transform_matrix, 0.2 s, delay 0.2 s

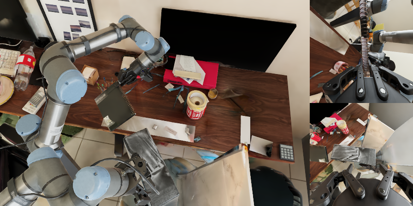R 309 -335 440, 42 0 -91, 2 -100 1, 87. L 462 188 252, -84 3 -55, -55 2 84, 18. Camera 235 -535 1326, 27 43 -86, 86 -52 0
right matrix: 0.906 0.022 0.423 0.309 0.023 -1.000 0.003 -0.335 0.422 0.007 -0.906 0.440; gripper: 0.087
left matrix: -0.036 -0.545 -0.837 0.462 -0.999 0.017 0.032 0.188 -0.003 0.838 -0.546 0.252; gripper: 0.018

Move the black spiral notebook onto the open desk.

right matrix: 0.906 0.022 0.422 0.309 0.023 -1.000 0.002 -0.335 0.422 0.008 -0.907 0.440
left matrix: -0.535 -0.414 -0.736 0.398 -0.844 0.243 0.477 0.224 -0.019 0.877 -0.480 0.205; gripper: 0.000
